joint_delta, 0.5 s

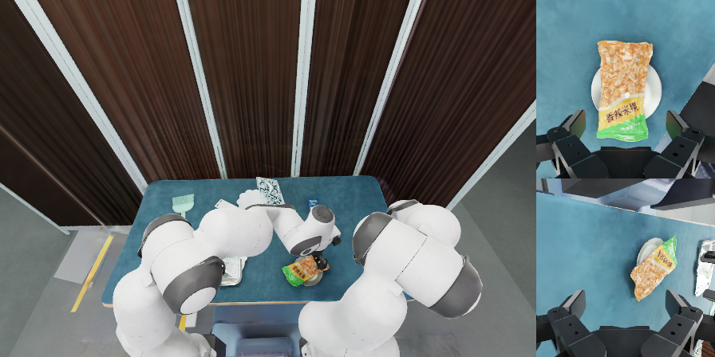R joints -25 5 -24 -143 30 110 66, 285 -429 134, 0 67 -74, 0 74 67, 85. L joints -36 16 -22 -124 8 138 -44, 301 -226 142, -1 0 -100, -90 -44 1, 85. Camera -95 -58 1118, 65 0 -76, -4 -100 -3

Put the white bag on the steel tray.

R500500500500500500500501 L499509501507502502498501
